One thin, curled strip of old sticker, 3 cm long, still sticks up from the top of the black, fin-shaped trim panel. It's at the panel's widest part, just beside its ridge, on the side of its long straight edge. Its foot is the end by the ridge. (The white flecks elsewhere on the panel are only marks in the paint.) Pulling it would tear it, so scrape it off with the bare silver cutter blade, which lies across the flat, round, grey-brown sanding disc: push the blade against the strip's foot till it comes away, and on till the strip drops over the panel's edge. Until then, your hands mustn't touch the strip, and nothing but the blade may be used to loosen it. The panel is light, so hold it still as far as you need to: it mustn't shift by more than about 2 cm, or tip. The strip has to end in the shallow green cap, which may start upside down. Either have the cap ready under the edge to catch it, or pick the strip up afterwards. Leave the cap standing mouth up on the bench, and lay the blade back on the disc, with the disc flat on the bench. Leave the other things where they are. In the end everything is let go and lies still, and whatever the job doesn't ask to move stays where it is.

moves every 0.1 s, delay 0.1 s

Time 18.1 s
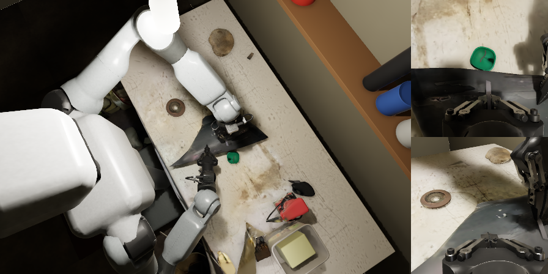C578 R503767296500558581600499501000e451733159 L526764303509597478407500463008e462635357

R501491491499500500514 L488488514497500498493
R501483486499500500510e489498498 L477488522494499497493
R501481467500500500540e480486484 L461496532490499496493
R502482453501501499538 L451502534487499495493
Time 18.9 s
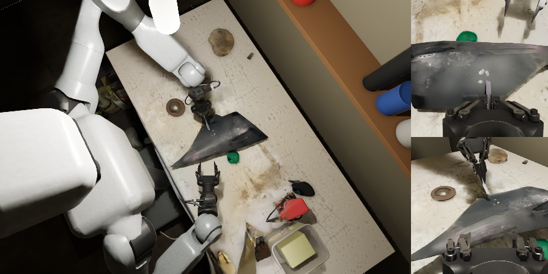C578 R504758273500559581600500501068e439720147 L500762325522586454408502461008e426636383

R499498488500500500513e495488491 L448509536486497495493
R500499495e501492494 L449512535486498495493
R499500498 L453520537487498495493
L456527539487497495493
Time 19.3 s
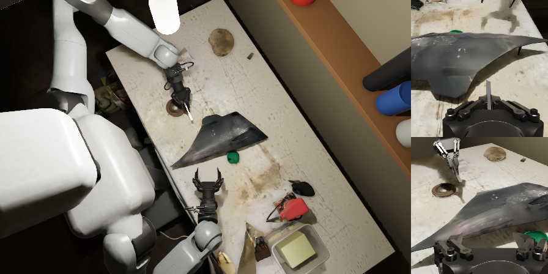C578 R504758268500559580600500500088e437715144 L480765338529572437409502459008e399645391

L458532536488497496493
L460535536490498497493
L471527527494499498493e489527501
L481519520496498499493e487522500
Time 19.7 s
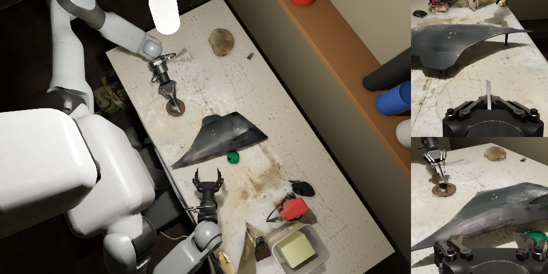C578 R504758268500560580600500500088e437715143 L464776350535558427410500457008e390656392

Re503496497 L494506509
Re503496497 L497503505
hold
hold
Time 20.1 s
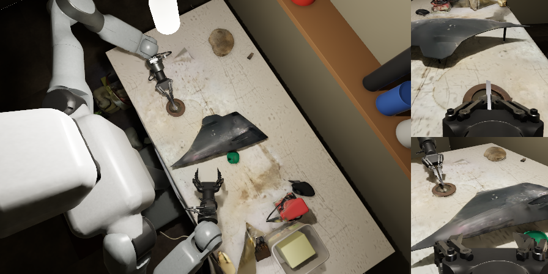C578 R504757268500559580600500500088e438714143 L461780353537556425410500456008e387661392

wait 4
L501503499
L502506497
L503511494
L504515492e503514500
